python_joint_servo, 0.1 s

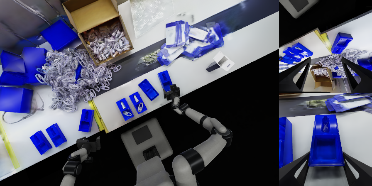R joints -21 72 -63 -94 77 -16 18, 415 -384 17, 76 -8 -64, -12 -99 -1, 80. L joints -79 77 -97 -116 -97 -33 -6, 335 254 175, 34 -16 -93, 42 91 0, 89. Camera 380 -109 1079, 10 -5 -99, -44 -90 0
right.servo_j([-0.372, 1.263, -1.097, -1.640, 1.335, -0.272, 0.306])
right.gripper.move(0.080)
left.servo_j([-1.384, 1.352, -1.694, -2.019, -1.691, -0.577, -0.111])
left.gripper.move(0.089)

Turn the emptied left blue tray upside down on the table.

right.gripper.move(0.075)
left.gripper.move(0.090)
